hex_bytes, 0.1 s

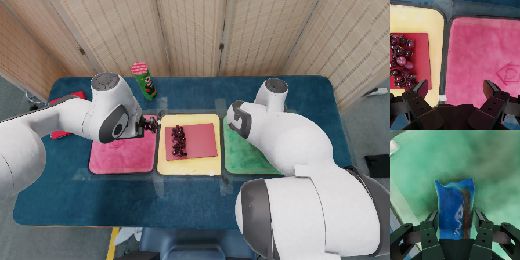R 229 865 385, 0 100 0, -45 0 -89, 51. L -238 743 324, 1 100 0, -100 1 -9, 85. Camera 881, -4 91 41, 100 4 0

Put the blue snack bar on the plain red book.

7F7802800800800800809800800800800800800017
